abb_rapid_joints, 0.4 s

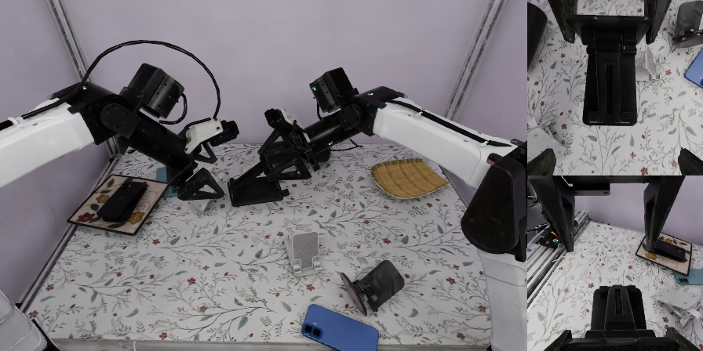R joints 36 120 119 -49 -56 -51, 329 9 276, -18 88 -43, 96 25 12, 69. L joints -35 92 95 -57 20 33, 292 116 274, 25 -60 -76, -96 -27 -10, 94. Camera -172 1 668, 76 3 -65, 3 -100 -1
T_ROB_R: MoveAbsJ [35.6,120.2,118.8,-48.5,-55.9,-51.3], vmax, fine, tool0;
T_ROB_R: g_MoveTo 69.3;
T_ROB_L: MoveAbsJ [-35.4,92.2,95.2,-57.5,20.3,33.3], vmax, fine, tool0;
T_ROB_L: g_MoveTo 94.0;

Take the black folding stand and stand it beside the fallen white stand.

T_ROB_R: MoveAbsJ [35.4,119.4,118.8,-50.2,-58.1,-52.1], vmax, fine, tool0;
T_ROB_R: g_MoveTo 28.5;
T_ROB_L: MoveAbsJ [-36.1,93.5,93.7,-55.3,19.6,32.5], vmax, fine, tool0;
T_ROB_L: g_MoveTo 94.6;
